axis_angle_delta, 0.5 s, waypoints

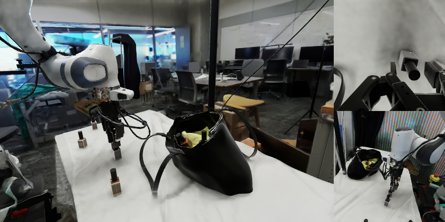R 454 128 78, -2 -1 -100, -18 98 -1, 47. Camera 322 -469 389, 50 80 -32, 84 -55 -5

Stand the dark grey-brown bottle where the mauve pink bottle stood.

position: 0.3 0.5 -1.2; rotation: 0.34 -0.85 -0.39 1.4; gripper: 3.5
